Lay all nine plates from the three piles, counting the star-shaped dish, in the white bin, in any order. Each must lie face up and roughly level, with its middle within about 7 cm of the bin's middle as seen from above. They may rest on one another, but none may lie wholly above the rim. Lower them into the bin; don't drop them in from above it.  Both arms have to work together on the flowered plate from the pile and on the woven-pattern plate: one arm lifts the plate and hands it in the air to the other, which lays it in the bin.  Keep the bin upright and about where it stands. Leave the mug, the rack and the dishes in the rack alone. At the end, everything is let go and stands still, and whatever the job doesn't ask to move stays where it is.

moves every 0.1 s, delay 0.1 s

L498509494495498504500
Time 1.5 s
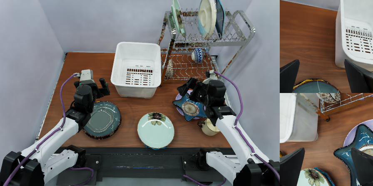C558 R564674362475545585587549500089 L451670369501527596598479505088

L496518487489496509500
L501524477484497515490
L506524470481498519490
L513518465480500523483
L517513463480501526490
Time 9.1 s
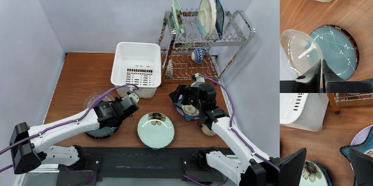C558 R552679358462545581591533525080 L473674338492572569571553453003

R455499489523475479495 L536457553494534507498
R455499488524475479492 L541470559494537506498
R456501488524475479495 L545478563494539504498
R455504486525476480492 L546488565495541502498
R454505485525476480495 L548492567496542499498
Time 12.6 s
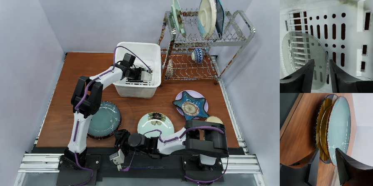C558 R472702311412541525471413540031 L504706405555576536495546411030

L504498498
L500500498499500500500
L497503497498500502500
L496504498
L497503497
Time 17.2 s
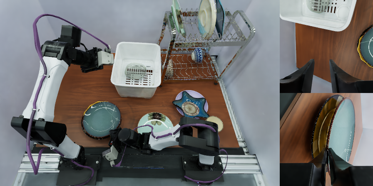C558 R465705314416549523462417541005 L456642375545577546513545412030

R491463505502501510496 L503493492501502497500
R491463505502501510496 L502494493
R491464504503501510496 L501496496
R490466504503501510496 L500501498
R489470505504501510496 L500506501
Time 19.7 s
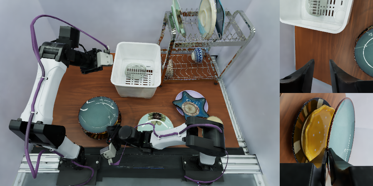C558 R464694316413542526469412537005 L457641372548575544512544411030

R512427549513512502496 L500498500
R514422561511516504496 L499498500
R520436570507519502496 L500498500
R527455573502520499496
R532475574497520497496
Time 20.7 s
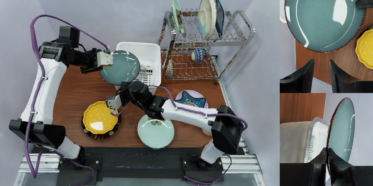C558 R483660365432534565488408536005 L457641373548575545513545411030

R532516567488517499496
R530521563488515499496
R523529548486511499496
R517534535485507500496
R509540520480503500496
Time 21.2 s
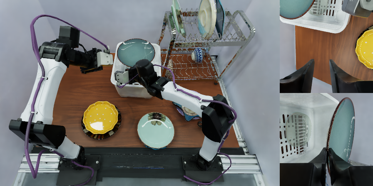C558 R498661392449539576499411545005 L457641373548575545513545411030

R503545511476500500496
R497546506471499501496
R495546503468498501496
R495543501468499502496
R499541501470500501496
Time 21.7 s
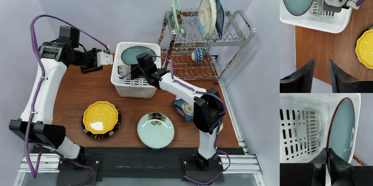C558 R500671399450553568500421562005 L457641373548575545513545411030

R500538500475501501496
R500535499479501501496
R499534494484500501496
R499534492487500500496
R500532491490500500496
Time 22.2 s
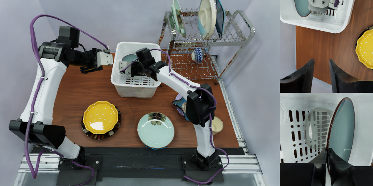C558 R499680403450565557503436577005 L457641372548575545513545412030

R501534490490500499496
R502534491491500498496
R502532491491500498496
R501528492492500499526
R501526493492500499526
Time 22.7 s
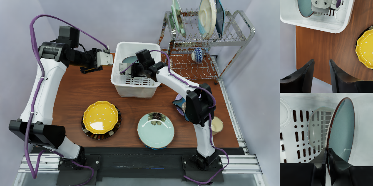C558 R499682402449566555503437578006 L457641372548575545513545412030

R502527491491500499523
R506534486488501496500
R508538483486501495500
R508539483486500494500
R508537483486500494500
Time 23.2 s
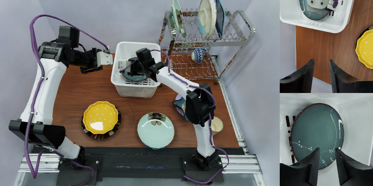C558 R498679405447561559505433574030 L457641372548575545513545412030

R507533486488500495500
R505525490491500496500
R504514494495500497500
R502504497
hold
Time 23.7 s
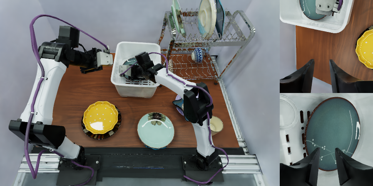C558 R499689401450569552503441581030 L457641372548575545513545412030

R500497500
R500497500
R500497500
R500497500
R500497500
R500497500
R500496500
R500496501
R500496501
R499496501
R499496501
R499496501
R499496501
R499496501
R500496501
R500496501
R500496501
R500496501
R500496501
R500496501
R500497501
R500496501
R501491494500500500500 L499503499499495500500
R501485487499500499500 L498506498498490501500
R504476480498500499500 L501516490496484500500
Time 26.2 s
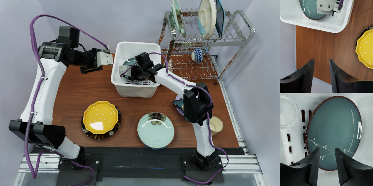C558 R500690400450570551502442582030 L457641373547575546514545412030

R507468475497500499500 L504526481494480500500
R518452473498502499500 L511540467492477499500
R530443473497504499500 L513545460492474499500
R542440472497506499500 L514551456493472498500
R550438471496507499500 L513554456494470497500
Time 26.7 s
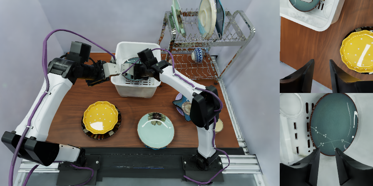C558 R505677393452572550501444583030 L461652360537580547529538412030

R555441468496509499500 L511557458496469495500
R558446466496509499500 L510559459497468494500
R557451463496509499500 L509559460499469493500
R556454462496509499500 L509559461501469492500
R556456463497510500500 L508558461502473491500
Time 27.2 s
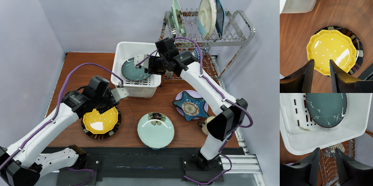C558 R524653383456572554508443582030 L466675339527583549552530420030

R556456464498510500500 L507559461502475491500
R550460467500509501500 L504553468502480492500
R544463470501508501500 L502548475502484493500
R532474477500507501500 L498537487502487496500
R523484484499505501500 L495529494502489498500
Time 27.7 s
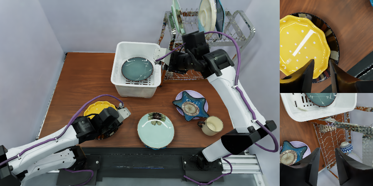C558 R542634371461568561517440578030 L469696322524582551566525429030

R513496492498504500500 L496517500502492499500
R507504497497503500500 L497511503502494499500
R502505499497502500500 L497507503502496500500
R501504500 L496507502502496501500
R501504500 L494508501501497502500
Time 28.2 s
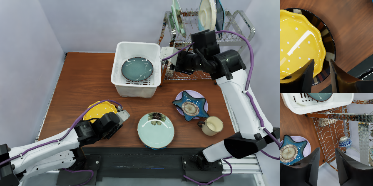C558 R547630368462568563519440577030 L469700321524581553571523433030

R501503501 L494509500501497503500
R501503501 L494508500500498503500
R500503501 L497504500
R500502501 L499502501
R500502502
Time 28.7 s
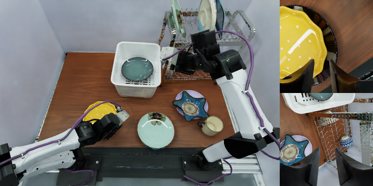C558 R547631367463569562521441578030 L468701321521581554572525435030

R499502501
R499502502
R499502501
R499502501
R499502501
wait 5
L505504504501501498500
L510507509502501497500
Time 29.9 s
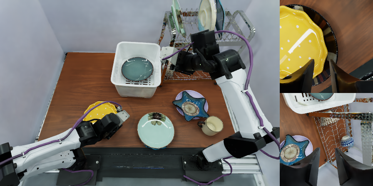C558 R547631367463569562521441578030 L468702321521581555572525436030

L510514512502501497500
L509518513
L505519511501501498500
L502518509
L501515506500502499500
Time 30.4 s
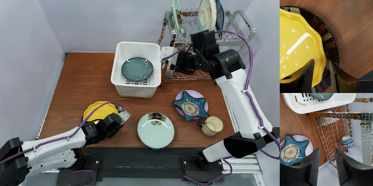C558 R547631367463569562521441578030 L468708324519581555573526436030

L499514504
L501509503
L500508499
L499507496497502501470
L499507494497502501470
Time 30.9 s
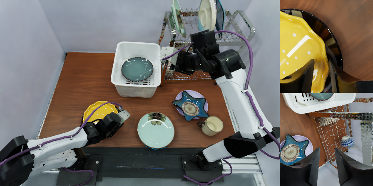C558 R547631367463569562521441578030 L468711327520579558573527438030

L497506496497501501480
L498505496498501501487
L497505497498501501487
L498505496498501501487
L498504496
L498504496
L490499499503498507490
L483493501508495514490
L484484501514496520490
